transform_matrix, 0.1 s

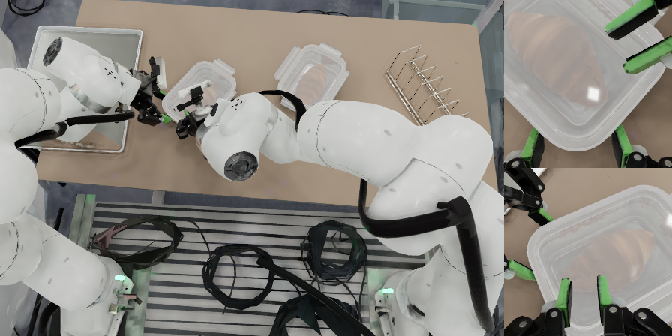R 412 173 76, 66 40 -63, 52 -85 0, 22. L 441 254 38, 10 -54 -84, -98 -20 0, 60. Camera -149 10 1114, 37 1 -93, 5 -100 1
right matrix: 0.537 0.520 0.664 0.412 0.327 -0.854 0.404 0.173 0.778 0.001 -0.629 0.076; gripper: 0.022
left matrix: 0.166 -0.981 0.104 0.441 -0.820 -0.196 -0.538 0.254 0.548 0.004 -0.837 0.038; gripper: 0.060

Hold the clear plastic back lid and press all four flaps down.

right matrix: 0.544 0.520 0.659 0.411 0.332 -0.854 0.400 0.172 0.771 0.001 -0.637 0.067
left matrix: 0.167 -0.981 0.102 0.442 -0.824 -0.196 -0.532 0.255 0.541 0.004 -0.841 0.068; gripper: 0.081
